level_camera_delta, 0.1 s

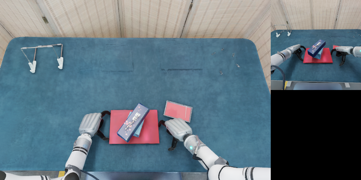R 136 839 127, -58 74 -34, -33 17 93, 104, tips -23 69 135, -35 161 136, -34 87 88, -48 86 75, -63 84 62. L -121 852 177, 70 71 -2, 2 1 100, 105, tips 13 72 134, 26 168 135, 35 91 91, 42 91 65, 60 93 55. Camera 863, 1 92 39, 100 -1 0

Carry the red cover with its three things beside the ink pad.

R482499492499496504501i500500500 L520499491499504497500t500500500
